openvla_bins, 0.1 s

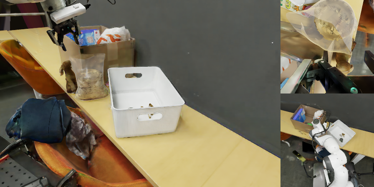R -324 -222 808, 8 70 71, -67 57 -48, 66. Camera 549, 5 -84 -54

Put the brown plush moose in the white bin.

119 127 131 128 126 125 188
